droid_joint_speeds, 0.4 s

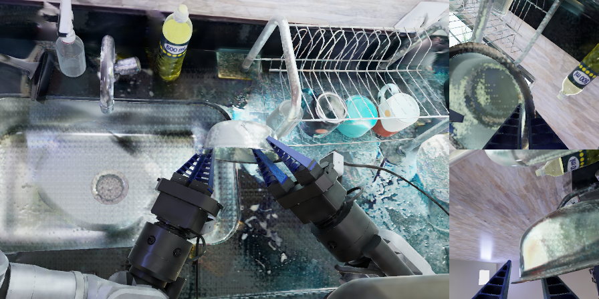R joints 1 -46 28 -130 -23 -9 28, 370 -43 400, 73 66 18, -9 35 -93, 35. L joints -48 48 -97 -115 -75 77 119, 393 27 309, 87 -48 12, 46 72 -52, 9. Camera 147 191 1031, 31 -24 -92, -7 -97 23

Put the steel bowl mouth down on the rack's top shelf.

[0.00, 0.01, -0.01, -0.01, 0.00, 0.00, 0.00, 1.00, 0.01, 0.01, 0.00, 0.00, 0.00, 0.00, 0.00, 1.00]
